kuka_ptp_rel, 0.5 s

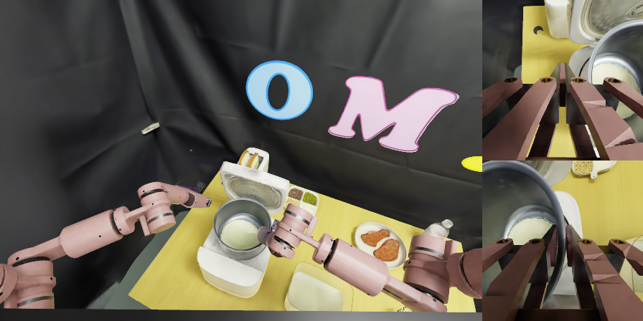R joints -66 104 48 -75 -17 79 90, 438 -93 230, 53 -3 -85, -41 -88 -23, 10. L joints -106 -98 139 -87 10 68 -39, 540 117 279, 49 -27 -83, -48 -88 0, 0. Torso joints 370. Base. Camera 60 -1 975, 70 0 -71, 1 -100 0

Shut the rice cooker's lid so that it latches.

R: PTP_REL {A1 -0.12, A2 0.17, A3 0.03, A4 -6.07, A5 0.52, A6 5.59, A7 -2.63}
R: GRIP(0.0)
L: PTP_REL {A1 -0.50, A2 4.27, A3 -1.10, A4 -4.33, A5 -4.76, A6 -1.09, A7 4.42}
